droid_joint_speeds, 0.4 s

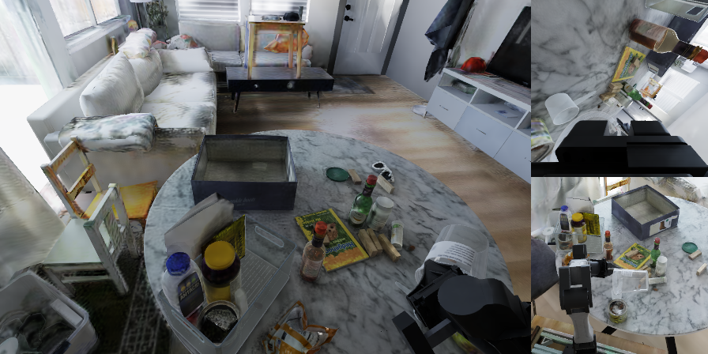R joints 23 88 49 -13 46 -79, 363 -10 150, 68 -50 -54, 68 15 72, 5. Camera 378 444 583, 57 -55 -62, -66 -75 5

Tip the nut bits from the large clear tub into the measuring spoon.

[0.05, 0.06, 0.00, 0.03, 0.11, 0.00, 1.00]
